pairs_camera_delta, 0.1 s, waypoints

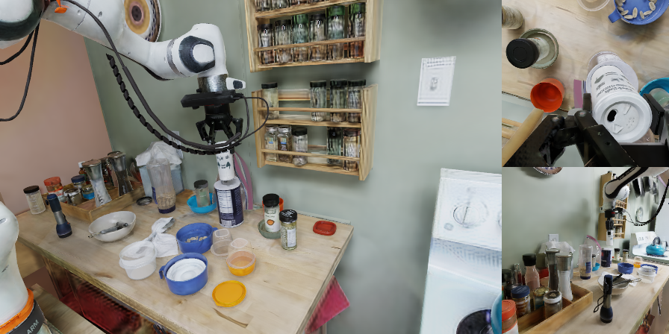R -83 -49 899, 11 95 29, -96 2 29, 49. Camera 516, -8 -93 -35

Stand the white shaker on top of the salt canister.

position x=-2 y=-4 z=+18 rotation rx=+0.4 ry=-0.9 rz=+1.9 grip=-40
